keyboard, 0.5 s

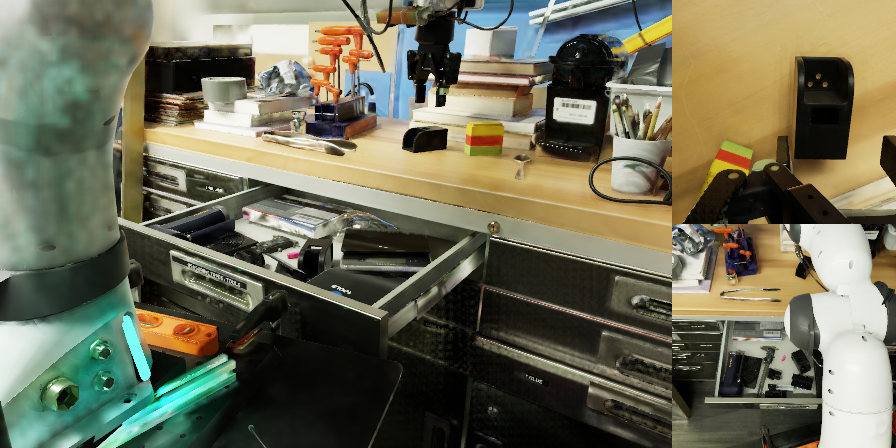R 189 142 1078, 0 100 0, -47 0 88, 63. Camera 584, 0 35 94, 100 0 0

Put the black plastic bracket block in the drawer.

> a2 f36 s1 e1 x1
